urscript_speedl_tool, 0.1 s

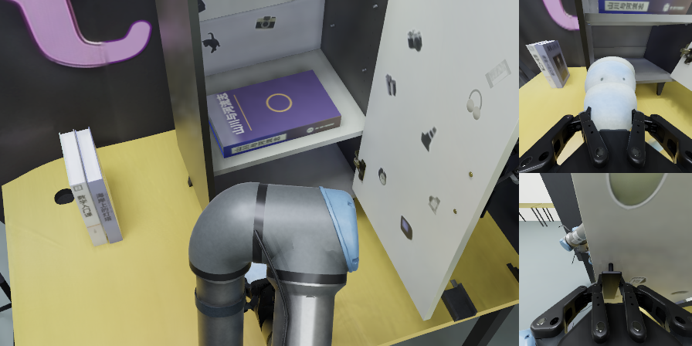R 370 750 608, -77 57 -28, -34 0 94, 33. L 1 1123 644, -22 42 88, 97 0 25, 65. Camera 1307, 0 77 63, 100 0 0

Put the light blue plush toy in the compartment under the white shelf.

speedl(in_tool([0.000, 0.000, 0.000, 0.00, 0.00, 0.00]), a=5) # right
rq_move(255) # right
speedl(in_tool([0.021, 0.046, 0.011, -0.05, 0.01, 0.02]), a=5) # left
rq_move(180) # left
